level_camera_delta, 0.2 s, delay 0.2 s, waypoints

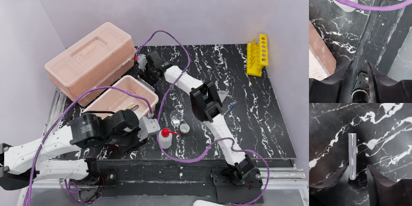R -66 916 666, -51 76 40, 63 1 78, 29. L -88 732 253, 53 83 19, 34 -1 -94, 26. Camera 941, -3 86 50, 100 3 0

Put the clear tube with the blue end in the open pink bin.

R498509501500500500501 L500501500499500499501
